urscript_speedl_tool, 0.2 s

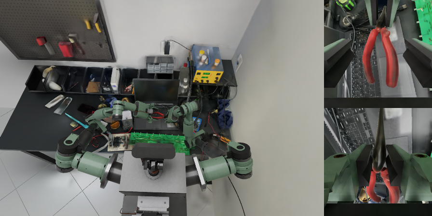R 61 1141 575, -23 92 32, -24 27 -93, 16. L -16 1102 577, 64 74 18, -10 32 -94, 60. Camera 1294, 2 87 50, 100 -2 0

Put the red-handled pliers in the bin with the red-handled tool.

speedl(in_tool([0.002, 0.000, 0.000, 0.00, 0.00, 0.00]), a=5) # right
rq_move(255) # right
speedl(in_tool([0.000, 0.002, -0.001, 0.00, 0.00, 0.00]), a=5) # left
rq_move(47) # left
